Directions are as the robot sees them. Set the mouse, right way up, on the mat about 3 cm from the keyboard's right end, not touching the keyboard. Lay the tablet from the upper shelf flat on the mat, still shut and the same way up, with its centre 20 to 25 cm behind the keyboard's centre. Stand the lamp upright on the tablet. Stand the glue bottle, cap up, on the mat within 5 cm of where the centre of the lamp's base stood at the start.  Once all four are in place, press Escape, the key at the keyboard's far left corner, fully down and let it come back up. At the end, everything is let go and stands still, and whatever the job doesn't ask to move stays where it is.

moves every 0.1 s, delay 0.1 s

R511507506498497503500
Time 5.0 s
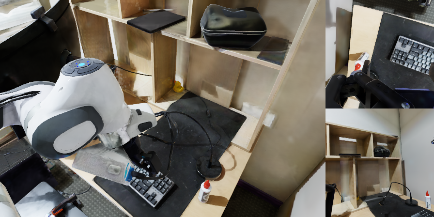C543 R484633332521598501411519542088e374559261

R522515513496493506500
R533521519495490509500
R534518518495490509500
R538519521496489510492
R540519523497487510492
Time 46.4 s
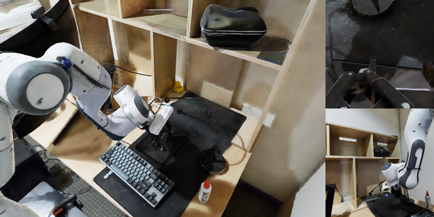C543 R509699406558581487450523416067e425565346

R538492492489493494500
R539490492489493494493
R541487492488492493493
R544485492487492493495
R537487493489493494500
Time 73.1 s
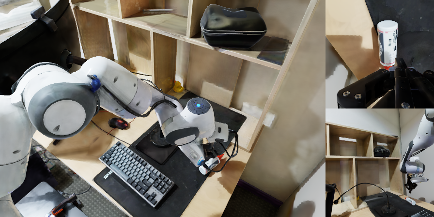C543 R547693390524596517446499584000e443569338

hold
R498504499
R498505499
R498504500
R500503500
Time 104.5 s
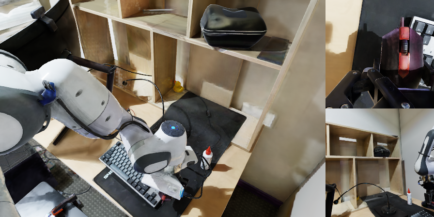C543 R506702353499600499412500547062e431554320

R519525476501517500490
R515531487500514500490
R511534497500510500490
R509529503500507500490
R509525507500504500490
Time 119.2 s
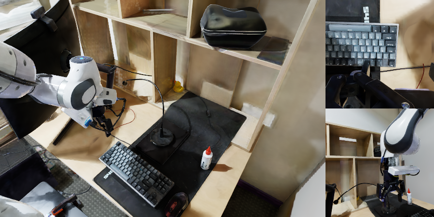C543 R433675405500600500424500564089e405546309

R501502501
R501502502
R501502502
R501502502
R501502502
R501501502
R501501502
R501501502
R501501502
R501500502
R501499503
R501499503
R501500502
hold
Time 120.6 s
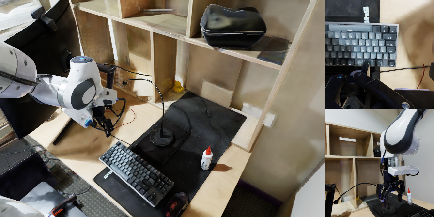C543 R433675405500600499424500564089e405546309

hold
hold
hold
hold
hold
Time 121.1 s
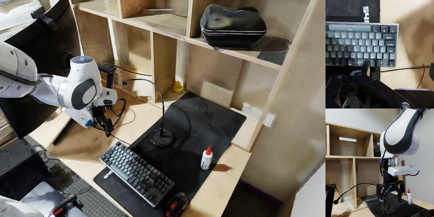C543 R433675405500600499424500564089e405546309

hold
hold
hold
hold
hold
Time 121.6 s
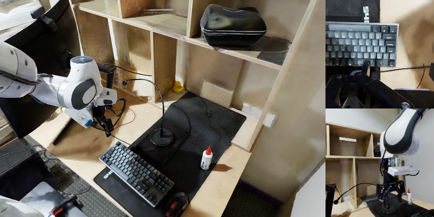C543 R433675405500600499424500564089e405546309

hold
hold
hold
hold
hold
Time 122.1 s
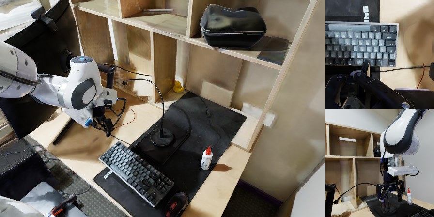C543 R433675406500600500424500564089e405546309

done
